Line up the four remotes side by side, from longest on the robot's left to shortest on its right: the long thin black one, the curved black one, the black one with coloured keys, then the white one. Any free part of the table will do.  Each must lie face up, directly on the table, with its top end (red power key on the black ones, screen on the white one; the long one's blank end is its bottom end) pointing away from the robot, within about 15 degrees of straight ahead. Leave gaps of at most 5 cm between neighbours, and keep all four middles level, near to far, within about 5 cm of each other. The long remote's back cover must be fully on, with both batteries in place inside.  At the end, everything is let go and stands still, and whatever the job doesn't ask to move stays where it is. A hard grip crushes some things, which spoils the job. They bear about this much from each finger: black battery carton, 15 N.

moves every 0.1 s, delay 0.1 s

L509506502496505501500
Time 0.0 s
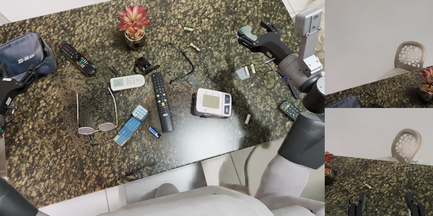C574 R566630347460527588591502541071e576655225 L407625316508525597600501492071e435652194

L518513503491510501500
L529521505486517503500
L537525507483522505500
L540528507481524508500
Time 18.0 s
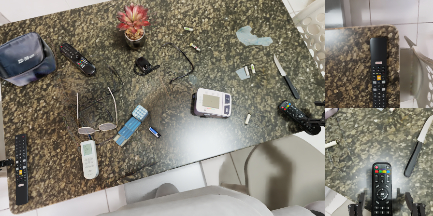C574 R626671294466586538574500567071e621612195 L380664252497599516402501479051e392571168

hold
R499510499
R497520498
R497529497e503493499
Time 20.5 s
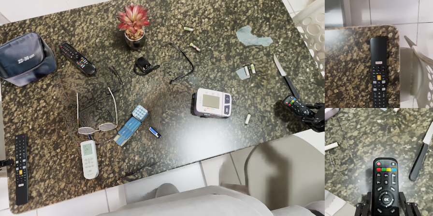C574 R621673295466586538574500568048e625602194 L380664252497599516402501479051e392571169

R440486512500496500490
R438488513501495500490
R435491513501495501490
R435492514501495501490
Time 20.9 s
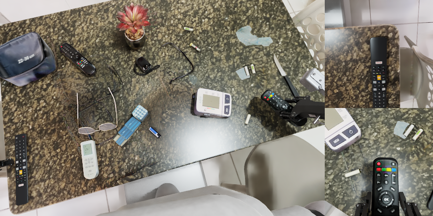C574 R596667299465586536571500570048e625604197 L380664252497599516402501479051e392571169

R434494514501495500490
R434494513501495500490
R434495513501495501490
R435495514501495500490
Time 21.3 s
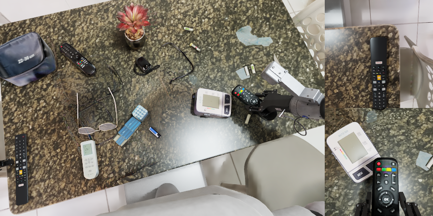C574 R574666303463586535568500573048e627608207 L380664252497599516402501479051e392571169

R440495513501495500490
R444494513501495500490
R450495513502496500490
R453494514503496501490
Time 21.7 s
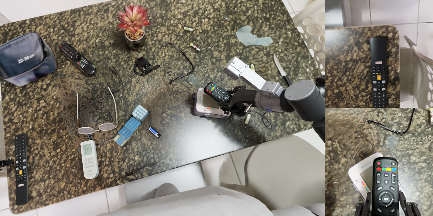C574 R552666306463587532565500576048e628614225 L380664252497599516402501479051e392571169

R456494512502497501490e497498547
R462496512501497500490e497492548
R463496513502497499490
R460496514502497500490
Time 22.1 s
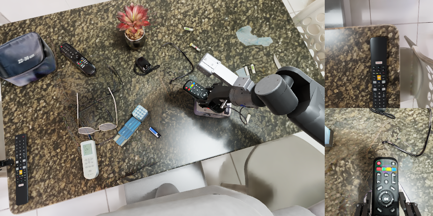C574 R533666309461587531563501578048e623616245 L380664252497599516402501479051e392571169

R451497514502496500490e476507550
R446498515502497500490e469509553
R440501516502496500490
R437505516502496501490
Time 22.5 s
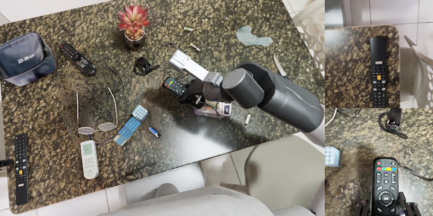C574 R516667313461587530560500580048e614620260 L380664252497599516402501479051e392571169

R449519510501496501490
R464530505500497501490e477504519
R484535501e493495511
R496533501
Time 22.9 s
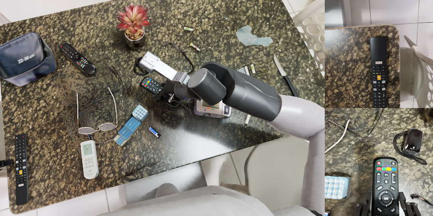C574 R499676316458586529557500582048e601626270 L380664252497599516402501479051e392571169

R501525501
R501519499
R500509499e501494505
R500504498e501493505
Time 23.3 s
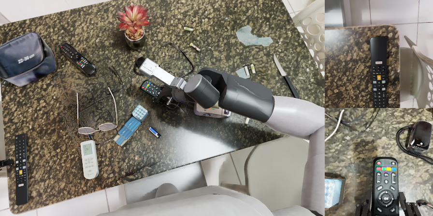C574 R498685316458586529557500582048e601625271 L380664252497599516402501479051e392571169

hold
hold
hold
hold
R500500500500500500515 L509501506502499500500
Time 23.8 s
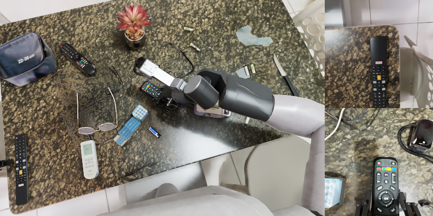C574 R498685316458586529557500582048e601623272 L380664252497599516402501479051e392571169

R500500500500500500515 L518501512504497499500
R500486500500500500513 L534503521507496498500
R500472500e503486509 L544504528510495497500
R518467513e517472505 L553505530508494495500e492501516
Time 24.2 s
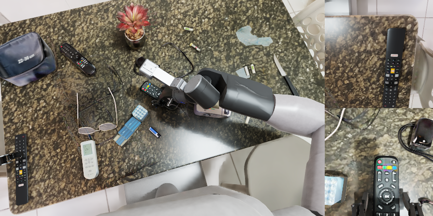C574 R499683315459587528557501582062e603622272 L389664259498597525404504474051e392572170

R539470524 L554505530506494494500e489506523
R556481532 L556505529502494494508
R560488533 L557505528499494494508
R560483533 L558504529495494494510
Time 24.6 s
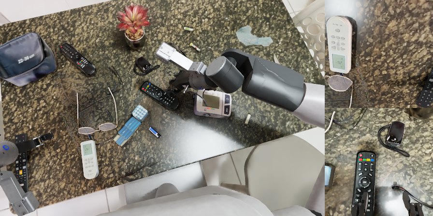C574 R515673325457586528556501583062e613609270 L413666274502595531409514462058e387579183

R558474530 L559504528491494493506
R545474526 L559502529488494494508
R535479521 L558502528486493494506
R517490510 L559501528485493494506
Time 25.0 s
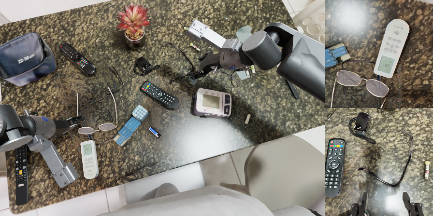C574 R532665334458586529556500583062e620600265 L432668282508598516414515450066e384591205

R506496505 L558502527484492496500
L554500527485492499500
L551498529487492501500
L554499527489491501500
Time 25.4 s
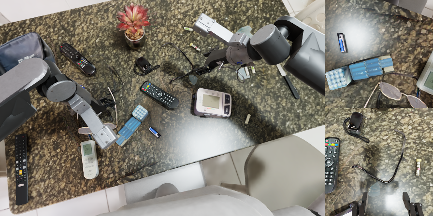C574 R535663336458586529557500582062e621598264 L456669292515599495423508437070e391592236

Re500494502 L554500528491490502500
Re500493502 L555501526494490502500
R502499501 L555502527497490502500
L555503526500490502500e548494533
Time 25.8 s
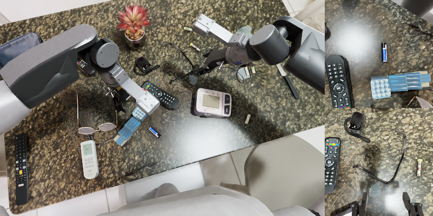C574 R535663336458586529557500582062e621597265 L480669305516598486435499424070e410588260

L554504525501490501500e549492529
L540506521503493502500
L530507516502495502500
L515505507
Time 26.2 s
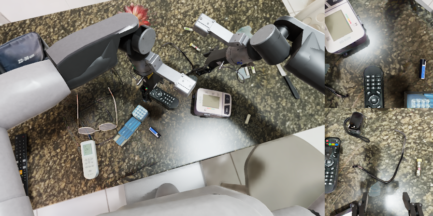C574 R535663336458586529557500582062e621596265 L498671314516598490444500417070e425587269

L505503502e507494503
Le501493501
L498500502
hold
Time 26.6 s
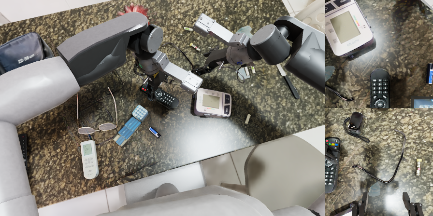C574 R535663336458586529557500582062e622596265 L499672314516598490445500416070e428587271

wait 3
L496515501500502500500
L493530502500504500500
L494534500
L498529499e507504502
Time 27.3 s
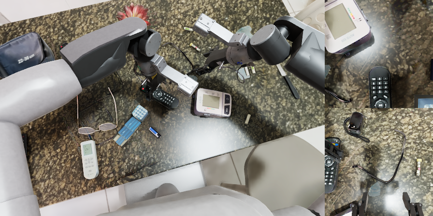C574 R535663336458586529557500582062e622596265 L497678315515598490442500418070e429589271

L500520499e507498502
L498514500
L499508501501500500460
L500505499500500500460
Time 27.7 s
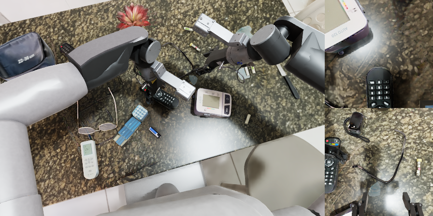C574 R535663336458586529557500582062e622596265 L497686315515598490442501419059e431590271

L500502499500500500469
L500501499500500500480e503492502
L500499499500500500480e503490502
L499497499500500501480
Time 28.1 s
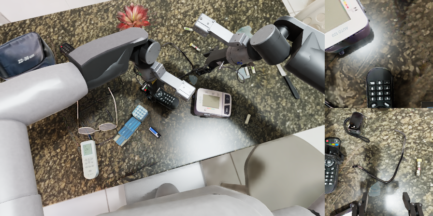C574 R535663336458586529557500582062e622596265 L497686315515598490442501418048e431588272

L500488499
L501480500
L501479501
L500481501
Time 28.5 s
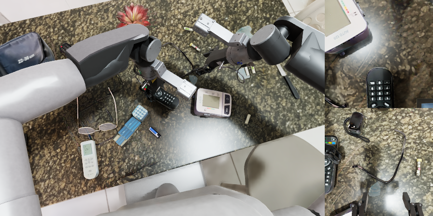C574 R535663336458586529557500582062e622596265 L497682315515598490442500418048e431585272

L500489500e500487500
L501495501e502490500
hold
hold
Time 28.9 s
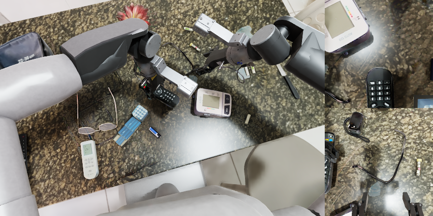C574 R535663336458586529557500582062e622596265 L497678315515598490442500418048e430581272

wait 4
L495488496500501500490
L490477493500503500490
L473471482500507500490
L460472472500511499490
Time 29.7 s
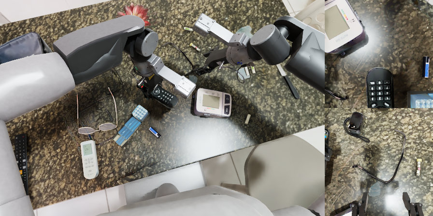C574 R535663336458586529557500582062e622596265 L493671311515598489438500421048e424576268

L448479466500513500490e455471471
L445485463500513500490e457473467
L444490462500513501490
L444493462500513501490
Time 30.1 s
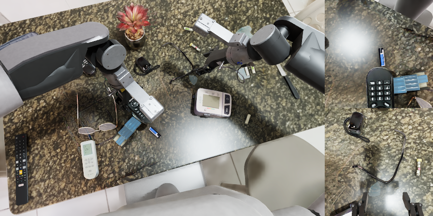C574 R535663336458586529557500582062e622596265 L475665298513598486426501433048e410568258

L444495461500513500490
L445497461500513500490
L445498460500513500490e466497450
L446499460500513500490e469502446
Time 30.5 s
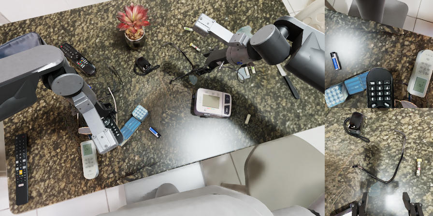C574 R535663336458586529557500582062e622596265 L451663280509598484412500452048e394567237

L446500462500513500490
L446502461500512500490
L447507462500512500490
L449511462500512499490
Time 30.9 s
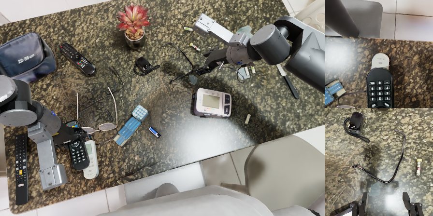C574 R535663336458586529557500582062e622596265 L429664264505598483404500471048e385571215

L464527472500508499490
L479541483500504499490
L492543488
L498539492e500513510
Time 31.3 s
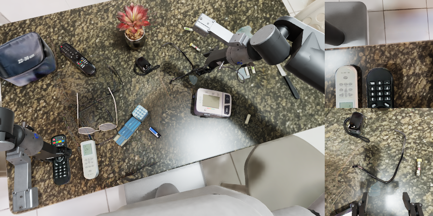C574 R535663336458586529557500582062e622596265 L419675257504599484402501480048e383578203

L500529496e500512509
L501521497
L500510499
L500503499
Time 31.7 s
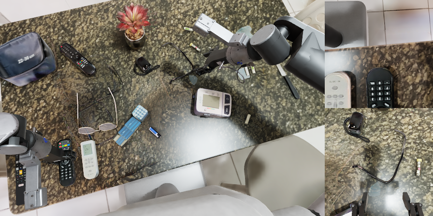C574 R535663336458586529557500582062e622596265 L418686255505598482402501480048e382582206

hold
hold
L500501501500500500515
L500501501500500500515
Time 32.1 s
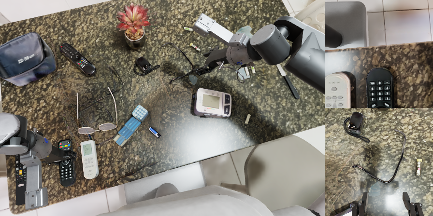C574 R535663336458586529557500582062e622596265 L419686255505598482402501480049e382582207

L500500501500500501513
hold
hold
hold
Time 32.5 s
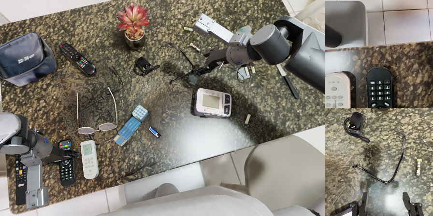C574 R535663336458586529557500582062e622596265 L418686255504598482402500480062e382581206

hold
L500488500
L499476500
L500468519503497500500
L501467536505494500500
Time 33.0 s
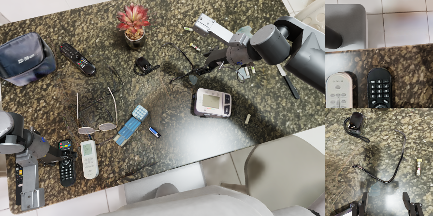C574 R535663336458586529557500582062e622596265 L419680256504598481402500479062e383581206

L499477553506491502500
L499488561507490503500
L501495564507489503500
L502497563506489502500
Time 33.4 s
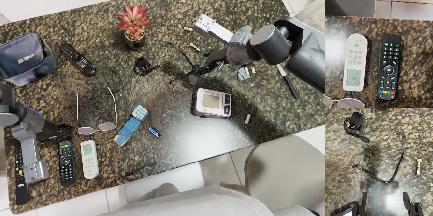C574 R535663336458586529557500582062e622596265 L418672276504599490406500466062e384577216

L501499562505489502500
L501501562505489503500
L501502562506489503500
L502502563506489503500
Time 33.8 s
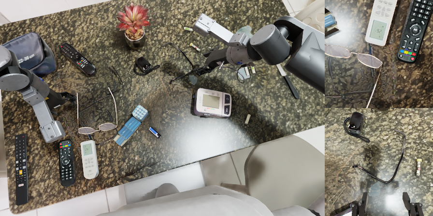C574 R535663336458586529557500582062e622596265 L418672301502600498413501451062e390574234

L502502563505489504500
L502501563505489504500
L502501562505489504500
L502501562505489504500
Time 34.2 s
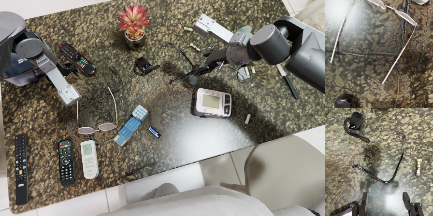C574 R535663336458586529557500582062e622596265 L418672327496600506422501438062e401576251

L502499557504490504500
L501498552504490504500
L501498537503493503500
L501498524501495502500
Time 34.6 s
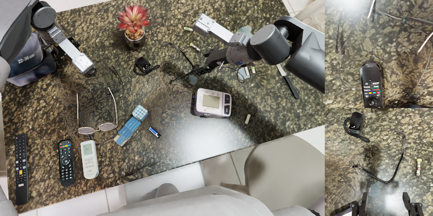C574 R535663336458586529557500582062e622596265 L418671349490599511431501428062e416582265

L500499511
L501500504
hold
hold
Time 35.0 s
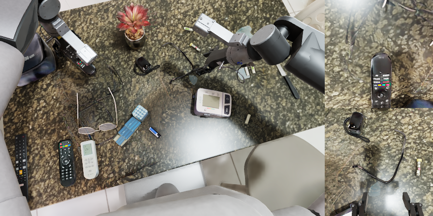C574 R535663336458586529557500582062e622596265 L418671353488599511433500425062e423585269

hold
L497510499
L495520500
L495530499
L498533499
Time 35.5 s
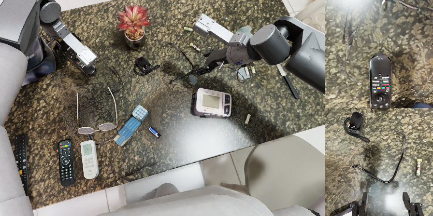C574 R535663336458586529557500582062e622596265 L417675353488599511433501425062e424587269

L499528498
L499520499
L499511500500499500461
L499506500500499500461
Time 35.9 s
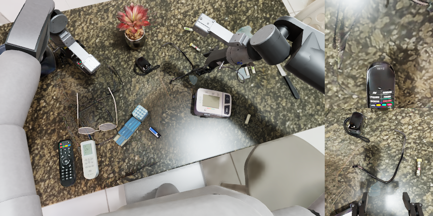C574 R535663336458586529557500582062e622596265 L416685353488599510434500425051e428594270

L499502500501500500473
L500501500501500500480
L500499500500500500480
L500497500500500501480
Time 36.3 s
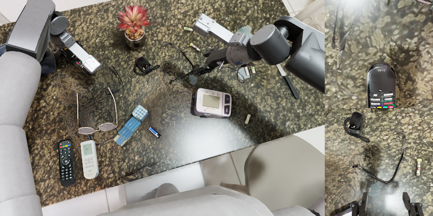C574 R535663336458586529557500582062e622596265 L416685353488599511434501425044e427594270

L500487500
L499478500
L498476502
L499480502
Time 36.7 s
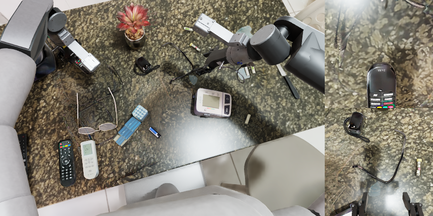C574 R535663336458586529557500582062e622596265 L416680352488599511434500425044e425590269

L500489502
L499495502
hold
hold
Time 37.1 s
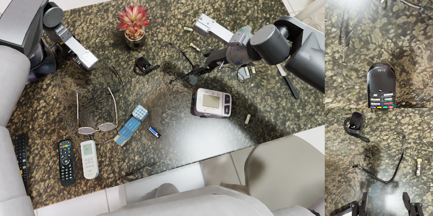C574 R535663336458586529557500582062e622596265 L416677353488599511434500425044e422587268

L503491496500504497490
L506484491500507495490
L512480479501514489490
L518482468501521484490
L512485456503523484490
